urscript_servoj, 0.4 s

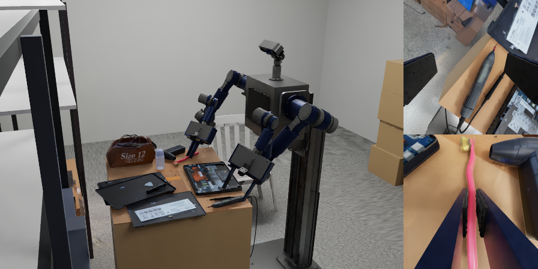R joints -65 71 53 -136 22 102 25, 390 -142 20, 56 31 -77, 48 -88 0, 9. L joints -118 -113 95 -146 38 138 -11, 389 403 83, 52 3 -86, 53 -80 29, 86. Camera 989 1675 829, -32 -88 -34, -94 34 0
servoj([-1.1318, 1.2374, 0.9244, -2.3724, 0.3824, 1.7770, 0.4412]) # right
rq_move(228) # right
servoj([-2.0556, -1.9685, 1.6666, -2.5421, 0.6668, 2.4063, -0.1996]) # left
rq_move(0) # left

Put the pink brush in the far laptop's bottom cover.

servoj([-0.9426, 1.4398, 0.9124, -2.1794, 0.3454, 1.8505, 0.4214]) # right
rq_move(249) # right
